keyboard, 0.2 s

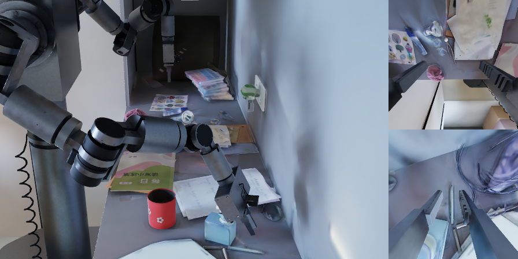R 154 734 1028, 46 88 -9, -25 3 -97, 23. L -105 575 1870, 0 100 0, 5 0 -100, 78. Camera 818, 0 40 92, 100 0 0

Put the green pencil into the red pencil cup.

R> d2 f31 w2 q1 j1 x1 L> x1
